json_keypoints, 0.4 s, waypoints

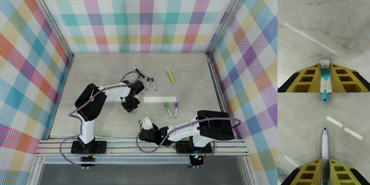R 109 -24 25, 54 38 -75, 57 -82 -1, 8. L 231 58 25, -12 -4 -99, 56 -83 -3, 12. Camera -169 1 952, 50 1 -87, 0 -100 -1
{"right": {"points": [43.6, -69.6, 115.0, 100.6, -12.0, 25.4, 116.7, -35.2, 25.2]}, "left": {"points": [244.8, 62.8, 144.2, 239.7, 45.3, 24.6, 222.1, 71.6, 25.6]}}

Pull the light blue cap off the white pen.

{"right": {"points": [42.8, -75.1, 99.8, 107.3, -21.4, 13.5, 118.4, -38.0, 13.8]}, "left": {"points": [246.1, 62.8, 132.2, 232.2, 42.7, 14.3, 221.2, 59.4, 14.4]}}
